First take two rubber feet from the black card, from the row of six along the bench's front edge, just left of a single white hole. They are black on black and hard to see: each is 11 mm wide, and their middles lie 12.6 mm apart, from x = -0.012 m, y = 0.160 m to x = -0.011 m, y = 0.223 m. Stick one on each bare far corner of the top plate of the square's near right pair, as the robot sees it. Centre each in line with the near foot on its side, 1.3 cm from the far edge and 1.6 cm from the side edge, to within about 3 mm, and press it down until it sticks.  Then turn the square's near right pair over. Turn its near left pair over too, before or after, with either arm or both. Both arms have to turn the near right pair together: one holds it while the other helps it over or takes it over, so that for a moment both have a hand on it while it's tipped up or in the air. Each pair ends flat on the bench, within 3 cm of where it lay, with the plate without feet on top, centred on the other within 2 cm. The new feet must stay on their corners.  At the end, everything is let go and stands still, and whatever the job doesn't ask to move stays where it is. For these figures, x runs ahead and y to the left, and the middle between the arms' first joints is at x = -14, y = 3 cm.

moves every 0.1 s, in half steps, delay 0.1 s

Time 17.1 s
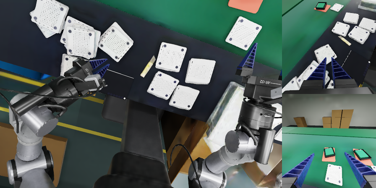C617 R596633215515527595599500484104e567628087 L474662192566572523526508404019e405614116

L510532438496524508500
L513530435496526508500
L512528438496524508500
L510526438496526508500e473472513
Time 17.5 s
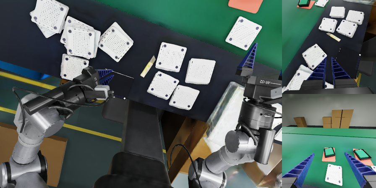C617 R596633215515527595599500484104e567628087 L476668181565575511510506401019e401611116

L509528434496528508500e466466519
L508526437496526508500
L509526436495524506500
L508526432498526507500e481478521
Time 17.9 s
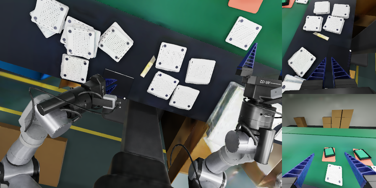C617 R596633215515527595599500484104e567628087 L478674167561579496489504401019e397606119

L506524439498524507500e478472530
L505524442497522505500
L505524448497518505500
L505520455497514503500e490484522
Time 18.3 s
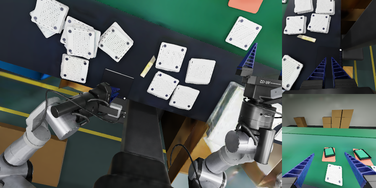C617 R596633215515527595599500484104e567628087 L479678156557581487475501403019e394603122

L506514465499512503500e486478529
L500512475499510503500
L502510480
L500512485e488482516
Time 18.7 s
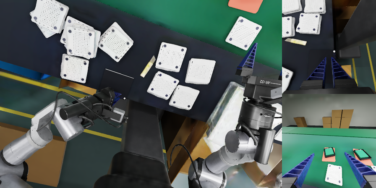C617 R596633215515527595599500484104e567628087 L479681149554582481468500405019e393601125

L499512484e486476523
L496510487
L499508490
L499508490e493484519
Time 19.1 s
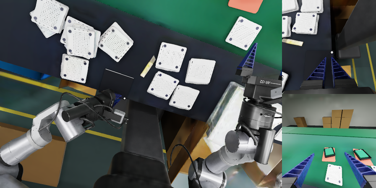C617 R596633215515527595599500484104e567628087 L479683147554582481468500405019e391598128

L500508487e491480526
L497508490
L499504496
Le498494507
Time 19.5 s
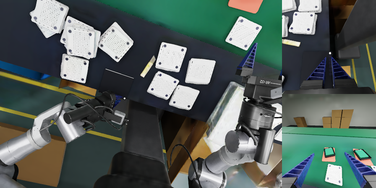C617 R596633215515527595599500484104e567628087 L480685145555582481468500405019e390596130

hold
hold
hold
hold
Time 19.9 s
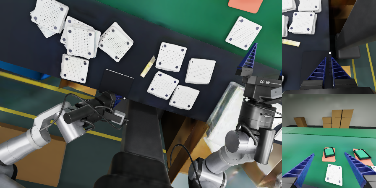C617 R596633215515527595599500484104e567628087 L479685144554582481468500405019e390596131

L499506498
L501510496
L501508497
L501508497e498488526
L501510496e499484530
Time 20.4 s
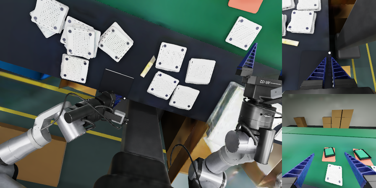C617 R596633215515527595599500484104e567628087 L480686144555581481468499405019e391596132

L497508497
L501508496
L501510497
L501508496e500492521
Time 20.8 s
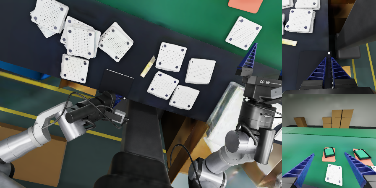C617 R596633215515527595599500484104e567628087 L479688143554582481468499405019e391594135

L501504497e500486527
L498506501
L500506500
L500506500
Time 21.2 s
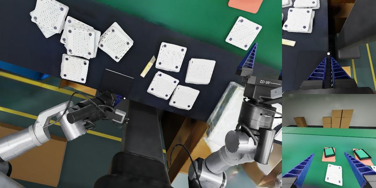C617 R596633215515527595599500484104e567628087 L479689143554582481468500405019e391594138

L500500500
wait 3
L502500499
L504500499
L504500499500500500488
L502498499500500500488e500496508
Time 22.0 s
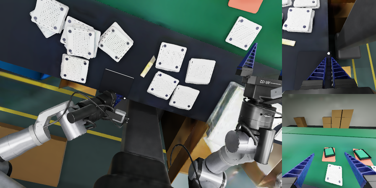C617 R596633215515527595599500484104e567628087 L480689143554582481468500405013e391594138

L501500497500500500494e500494508
hold
hold
hold
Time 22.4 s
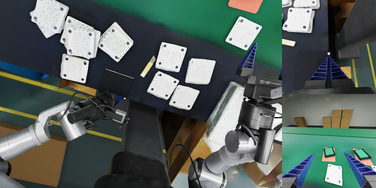C617 R596633215515527595599500484104e567628087 L480689143554582481468500405010e391593139

hold
hold
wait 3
L498494501
L498490501
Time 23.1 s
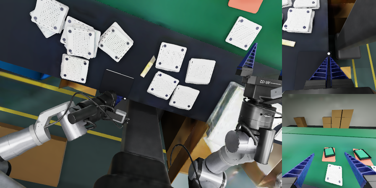C617 R596633215515527595599500484104e567628087 L480689143554582481468500405010e391593139

L514474506
L528460508
L551460516e518514524
L566468517e529532527
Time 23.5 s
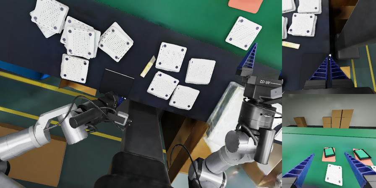C617 R596633215515527595599500484104e567628087 L485683144554582481468499405010e392594141

L572470517
L547480510
L550486512
L561490514
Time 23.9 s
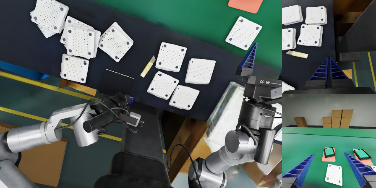C617 R596633215515527595599500484104e567628087 L495679146554582481468499405010e398600145

L575486519
L546492513
L548496512
L560500513
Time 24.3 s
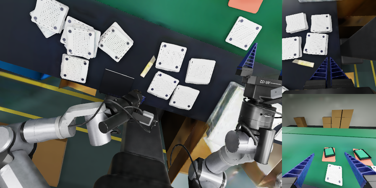C617 R596633215515527595599500484104e567628087 L507677149554582481468499405010e408608150

L576494516
L548496512
L548500512
L560504513
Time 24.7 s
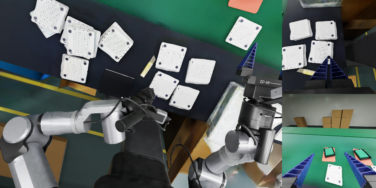C617 R596633215515527595599500484104e567628087 L518676152554582481468500405010e418613153

L574502515
L545504511
L545508509e547516502
L551512509e554518500
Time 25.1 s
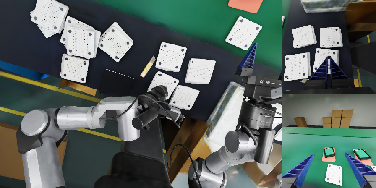C617 R596633215515527595599500484104e567628087 L530677154554582481468500405010e429616156

L555506510
L540508513
L531506507
L518504503
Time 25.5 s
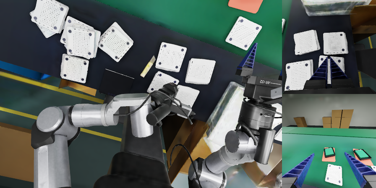C617 R596633215515527595599500484104e567628087 L539679156554582481468500405010e438619157

L515506502
L515510502
L517510501
L513508500
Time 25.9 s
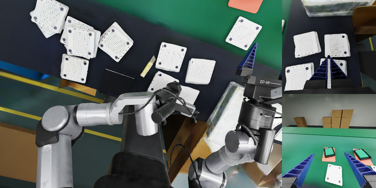C617 R596633215515527595599500484104e567628087 L542680156554582481468500405010e442619157

L511508501
L513508500
L513506500
L511504501
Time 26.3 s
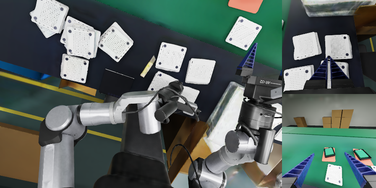C617 R596633215515527595599500484104e567628087 L545682156554582481468500405010e444620157

L506502500
L503502501
L502500499
hold
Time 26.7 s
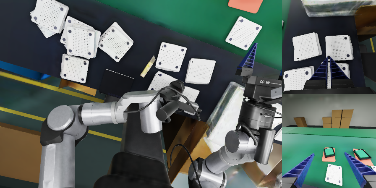C617 R596633215515527595599500484104e567628087 L545682156554582481468500405010e445620157

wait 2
L501502497
L501504497
L499512498
L497516499
L497512499
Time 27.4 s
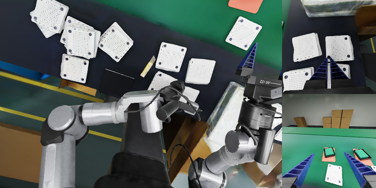C617 R596633215515527595599500484104e567628087 L546683156555582481468500405010e445620156

L499510498
L499512498
L497514499
L497512499
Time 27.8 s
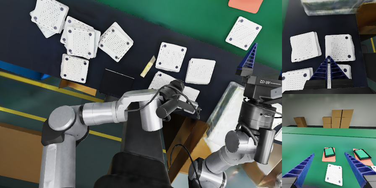C617 R596633215515527595599500484104e567628087 L546685156555582481468500405010e445620156

L496510499
L494510500
L494508500
L494506500
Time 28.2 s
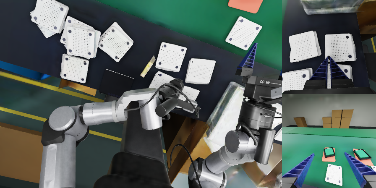C617 R596633215515527595599500484104e567628087 L546687156555582481468500405010e445620155

L494506500
L494506500
L494504500
L496504499
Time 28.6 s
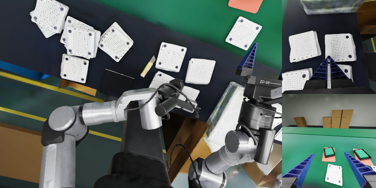C617 R596633215515527595599500484104e567628087 L546687156555581481468500405010e445620155

L496504499
L496504499
L497502499501500502509
L500500500501500502509
L500494500501500502507
L499490498
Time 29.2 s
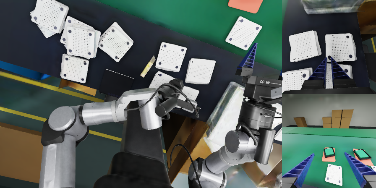C617 R596633215515527595599500484104e567628087 L545687156555582482468500405017e445620155

L487476498
L477464501
L459464496
L445470492
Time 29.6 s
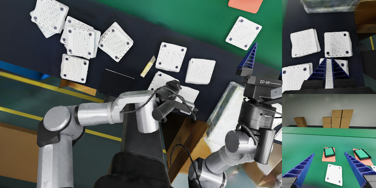C617 R596633215515527595599500484104e567628087 L540683156553583482468500405018e441619156

L443476491
L443480491
L438482488
L440486489
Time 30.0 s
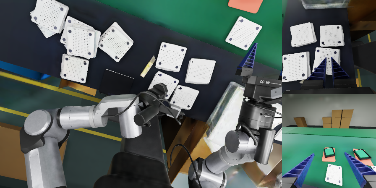C617 R596633215515527595599500484104e567628087 L527680154553583482468500405018e428617154

L442488489
L440490487
L441492487
L441494487
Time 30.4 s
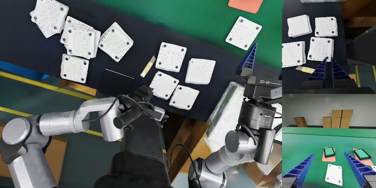C617 R596633215515527595599500484104e567628087 L513679152553583482468500405018e414612151

L438496488
L440498487
L441502487
L439504486
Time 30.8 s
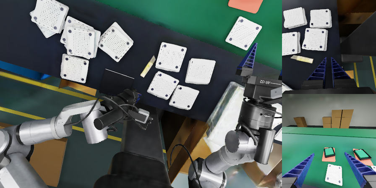C617 R596633215515527595599500484104e567628087 L500679150553582482468500405018e402604146

L440506487e454462468
L448510487e463466470
L455512489
L461512489
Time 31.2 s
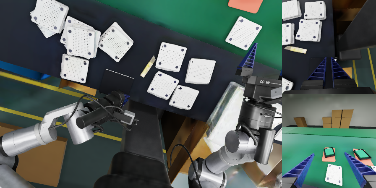C617 R596633215515527595599500484104e567628087 L486682146554582481467500405018e393596141

L469510493
L477506494
L484508497
L491508497e495484512
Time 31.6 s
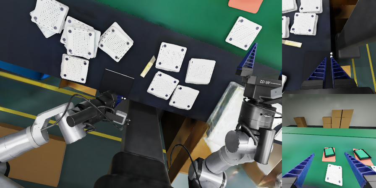C617 R596633215515527595599500484104e567628087 L480684145554582482468500405018e390591139

L492508496e497484516
L496504499
L497504499
L496504499
